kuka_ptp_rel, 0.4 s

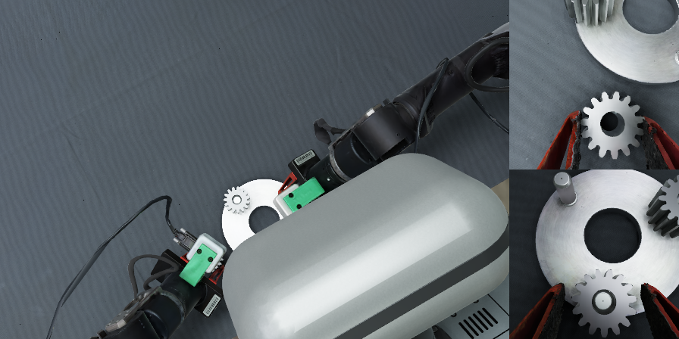R joints -1 140 -44 -45 -59 2, 221 -48 31, -4 58 -82, 100 7 0, 54. L joints 11 126 -36 70 59 -29, 217 121 23, 23 -53 -82, -92 -40 0, 42. Camera 169 62 1031, 13 -8 -99, -51 -86 0

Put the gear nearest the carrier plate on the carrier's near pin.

R: PTP_REL {A1 0.77, A2 0.28, A3 0.92, A4 0.02, A5 -1.14, A6 1.16}
R: GRIP(55.1)
L: PTP_REL {A1 -0.44, A2 0.04, A3 0.83, A4 -0.22, A5 0.58, A6 -0.35}
L: GRIP(28.4)
